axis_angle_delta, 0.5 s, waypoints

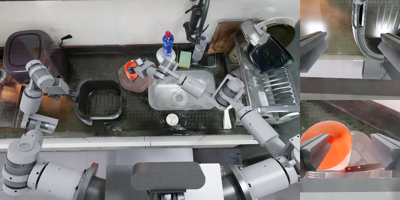R 639 119 116, 58 40 -71, 57 -82 1, 61. L 392 468 205, -1 -1 -100, -1 -100 1, 74. Camera -14 37 1298, 34 0 -94, -1 -100 0

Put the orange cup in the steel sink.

right rotation: 0.52 -0.79 0.32 0.3; gripper: 1.9
left position: 0.0 0.0 0.0; rotation: -0.78 -0.63 0.02 0.1
